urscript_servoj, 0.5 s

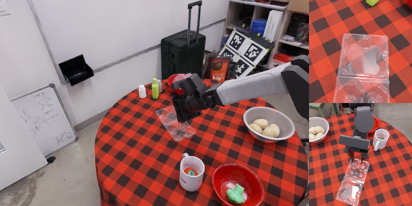R joints 4 141 103 -8 13 13, 592 16 113, 69 -18 -70, -25 -97 0, 39. Camera 196 496 699, 60 -50 -63, -67 -74 -5
servoj([0.0754, 2.4650, 1.8017, -0.1481, 0.2317, 0.2324])
rq_move(121)

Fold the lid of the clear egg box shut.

servoj([0.0546, 2.7309, 2.2006, -0.2883, 0.2419, 0.2520])
rq_move(120)
